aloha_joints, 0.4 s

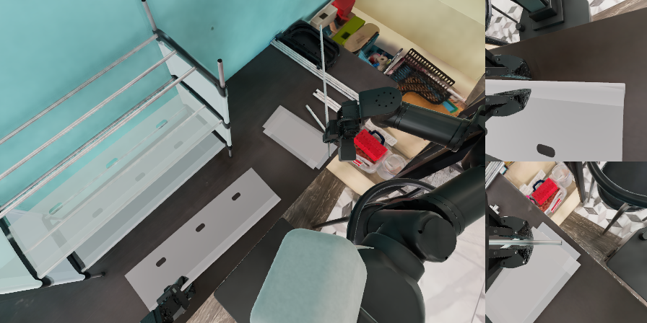R joints 71 -71 -55 -111 33 -32 68, 243 -527 86, 3 -14 -99, 74 67 -7, 9. L joints 12 66 -24 -137 164 -42 56, 271 226 16, 10 -28 -95, 99 -7 12, 16. Camera 206 16 996, 24 -25 -94, -72 -69 0
[0.217, 1.155, -0.412, -2.395, 2.855, -0.729, 0.969, 0.17, 1.246, -1.234, -0.960, -1.944, 0.582, -0.558, 1.182, 0.10]

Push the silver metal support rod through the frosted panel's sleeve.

[0.368, 1.156, -0.243, -2.385, 2.856, -0.675, 0.970, 0.00, 1.239, -1.227, -0.923, -2.048, 0.550, -0.406, 1.232, 0.00]
